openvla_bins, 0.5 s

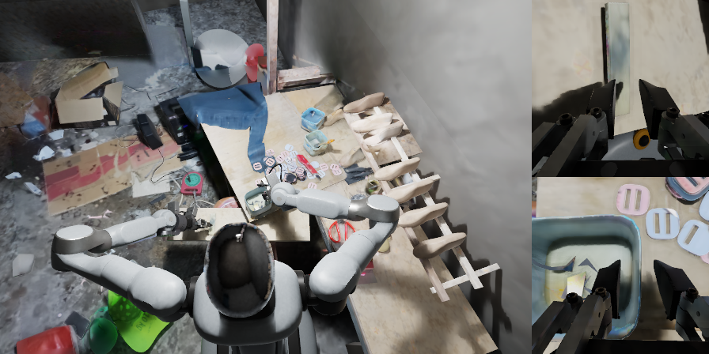R 10 73 1452, -19 2 98, 89 -41 18, 31. L -272 233 1476, 48 19 86, 86 -27 -43, 23. Camera 1391, -1 -47 -88

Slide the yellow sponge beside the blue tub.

176 132 74 128 128 128 83 75 117 64 128 128 128 63
